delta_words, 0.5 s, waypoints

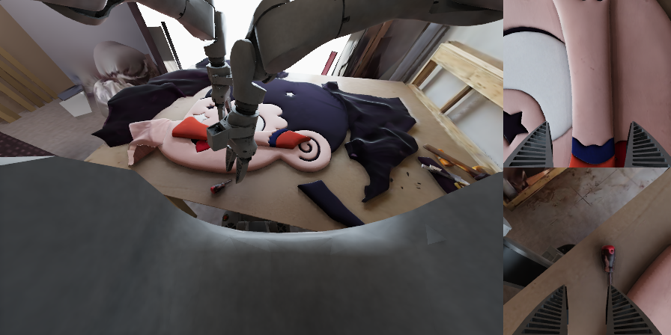R -65 433 292, -21 97 -15, -59 0 81, 55. L -122 432 602, -1 100 0, -19 0 -98, 108. Base. Head 0 54. Camera 557, 0 80 60, 100 0 0

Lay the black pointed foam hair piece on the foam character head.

R right 1 down 1 near 1 tipaway 0 open 1 L right 0 tipaway 0 open 1 B493477493
